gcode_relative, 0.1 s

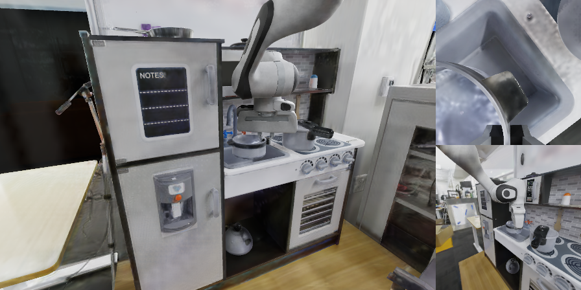R 640 -177 55, -2 1 -100, -73 -69 1, 5. Camera 120 332 290, 81 -49 -33, -52 -85 -3

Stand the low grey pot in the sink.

G91 G1 X-1.0 Y-0.1 Z-11.6 A-0.1 B0.0 C0.2 S0.1
